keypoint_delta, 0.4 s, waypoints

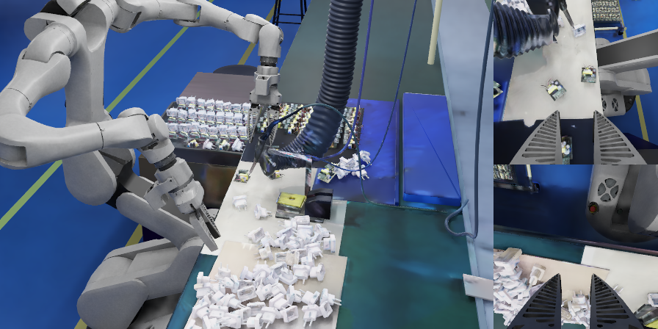R -86 1013 1452, 47 88 -9, 7 7 100, 53. L 47 978 1968, -9 93 -35, -98 -1 22, 58. Camera 1066, 0 48 88, 100 0 0

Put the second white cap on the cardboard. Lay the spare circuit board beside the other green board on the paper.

R622461635442525506426523516 L535506537509514539519512542
